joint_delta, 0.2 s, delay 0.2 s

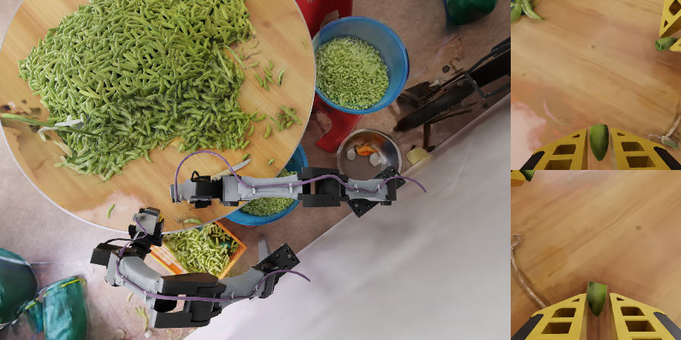R joints 54 144 113 -16 -3 -5, 368 293 29, 36 58 -73, 86 -50 2, 12. L joints 43 123 85 -50 44 95, 368 420 48, 49 -49 -72, -77 -64 -9, 13. Camera 221 119 958, 9 -6 -99, -59 -81 0

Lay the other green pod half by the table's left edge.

R508566584510503522488 L508572546478531492487
